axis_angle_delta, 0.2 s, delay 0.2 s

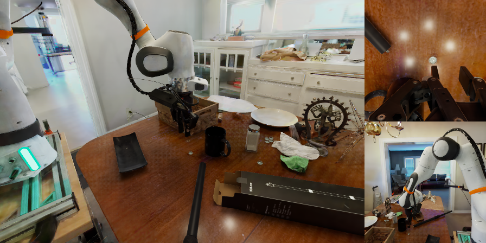R 476 -203 104, -1 0 -100, -6 100 0, 34. Camera 134 -689 454, 51 73 -46, 80 -59 -6

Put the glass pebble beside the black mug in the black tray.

position: 1.3 -0.8 -3.5; rotation: 0.24 -0.89 0.39 1.0; gripper: 3.4
